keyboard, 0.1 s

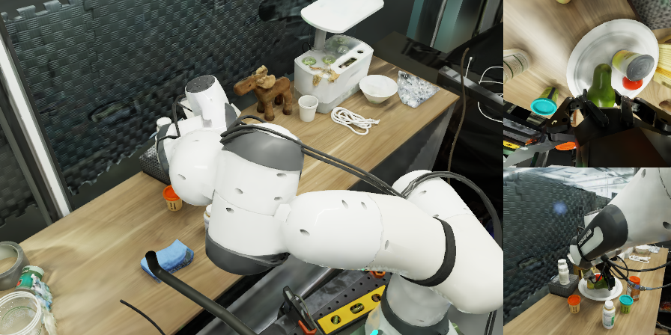R -37 950 921, 22 97 12, -6 -11 99, 57. Camera 995, 0 71 71, 100 0 0

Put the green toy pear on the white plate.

> f3 x40
